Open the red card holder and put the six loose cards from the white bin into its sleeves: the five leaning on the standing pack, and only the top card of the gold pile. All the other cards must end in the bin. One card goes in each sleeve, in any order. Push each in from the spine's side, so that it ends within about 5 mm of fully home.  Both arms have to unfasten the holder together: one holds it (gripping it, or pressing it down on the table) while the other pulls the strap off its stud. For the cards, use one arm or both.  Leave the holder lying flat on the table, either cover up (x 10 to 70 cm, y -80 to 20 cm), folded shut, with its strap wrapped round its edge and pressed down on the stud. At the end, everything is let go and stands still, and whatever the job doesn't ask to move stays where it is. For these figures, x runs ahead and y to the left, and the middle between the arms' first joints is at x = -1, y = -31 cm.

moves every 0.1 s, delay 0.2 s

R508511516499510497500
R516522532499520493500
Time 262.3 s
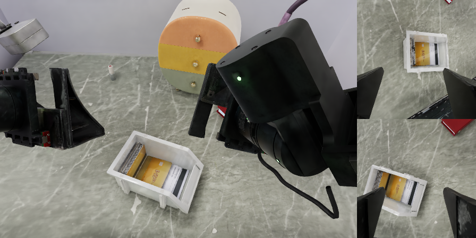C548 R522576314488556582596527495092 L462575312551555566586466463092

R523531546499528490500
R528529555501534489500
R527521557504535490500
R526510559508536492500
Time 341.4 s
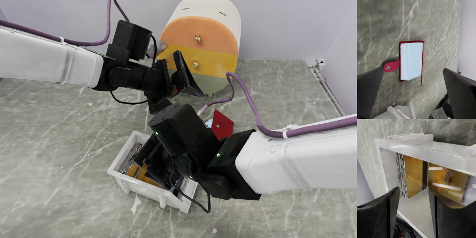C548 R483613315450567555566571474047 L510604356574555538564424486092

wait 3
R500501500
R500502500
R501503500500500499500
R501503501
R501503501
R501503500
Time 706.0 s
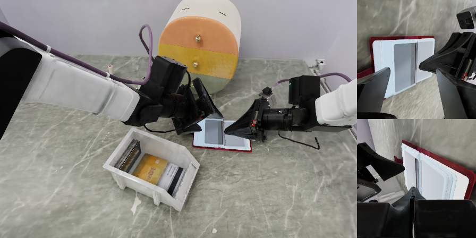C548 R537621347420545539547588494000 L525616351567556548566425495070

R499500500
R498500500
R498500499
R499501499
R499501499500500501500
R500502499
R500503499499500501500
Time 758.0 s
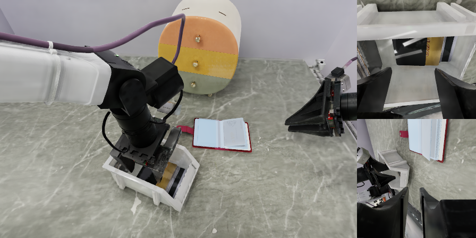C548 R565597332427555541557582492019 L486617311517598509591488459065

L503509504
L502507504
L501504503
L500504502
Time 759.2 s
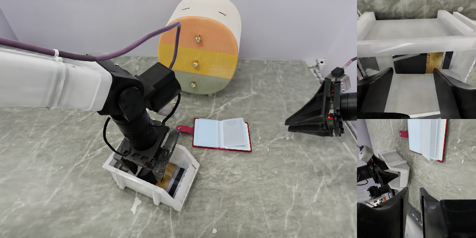C548 R565597332427555541557582492019 L487620313519598510591486460061

L500502499
L499504499499501501500
L499506498
L499507498498500502500
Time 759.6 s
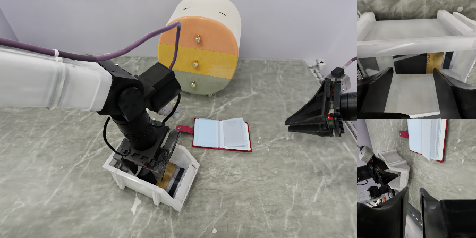C548 R565597332427555541557582492019 L487620312519598510590486459061

L499506498
L499506499498500502500
L499505499
L499506499498500502500
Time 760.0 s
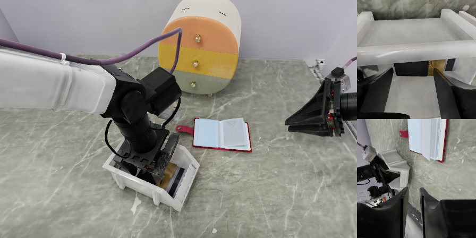C548 R565597332427555541557582492019 L486622312517598508590487459061

L500503499
hold
hold
hold
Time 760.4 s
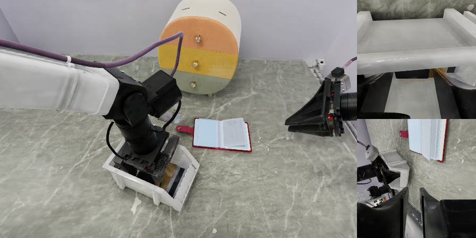C548 R565597332427555541557582492019 L486623312517598507590487459061

L500501500500500501495
L500501500500500501495
L499501500500500501494
L499500500500500501494
L499500500500500501494
L498500500500500502494
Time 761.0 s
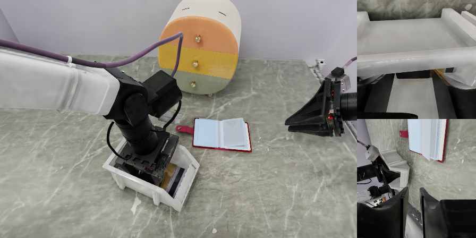C548 R565597332427555541557582492019 L487623311518598506590486459054

L498500501500500502495
L498500501500500501495
L498500501501500501507
hold
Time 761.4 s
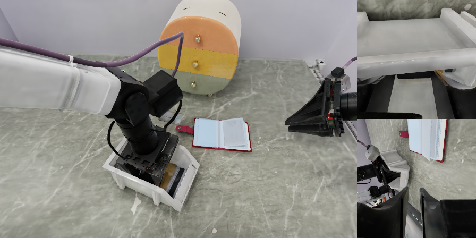C548 R565597332427555541557582492019 L487623311517598505590486459054

L498500500
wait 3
L500497499
L501494498501501499500
L502491498
L503488498502502498500
L503476498
L503465498501501499500
L504454498
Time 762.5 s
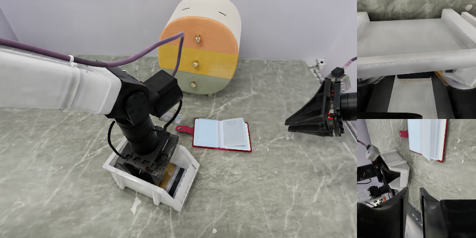C548 R565597332427555541557582492019 L486623311516599506590487459054

L508444499500500496500
L509452498500500495500
L507464495500501495500
L506477493499500495500
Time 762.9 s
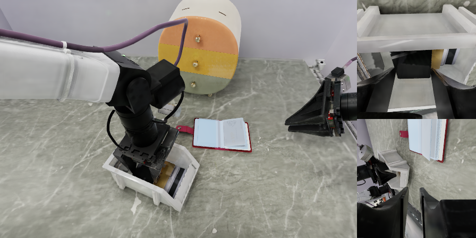C548 R565597332427555541557582492019 L486615313513599506591490459054

L506482493499500495500
L508482495500501494500
L509482496501501494500
L510483498501500494500
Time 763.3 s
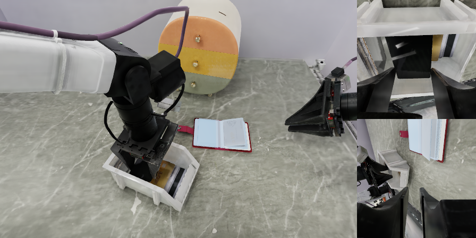C548 R565597332427555541557582492019 L485613312511599505591491459054

L509486499501500495500
L508492500500500496500
L504498499
L502502498
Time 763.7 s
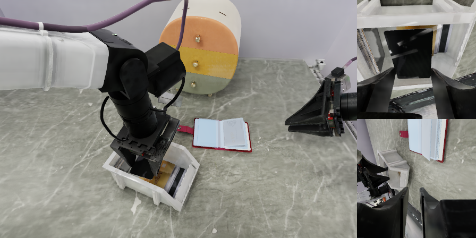C548 R565597332427555541557582492019 L486608312516598507590488458054

L501502499
L500502500
L499502500
L499502500
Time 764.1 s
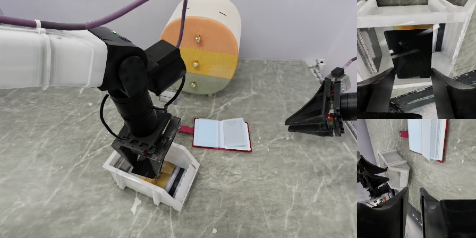C548 R565597332427555541557582492019 L487608311517598506590487459054

L499502500
L499502500
L499502500
L499502500
L499502500
L500495499
L502487498
L503480497
L505475497
L506477497
L505478497
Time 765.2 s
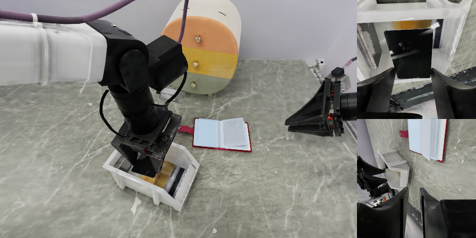C548 R565597332427555541557582492019 L488604311517598506590487458054

L517483503499497497500
L529487509499494493500
L531494512498493492500
L536503514497492491500
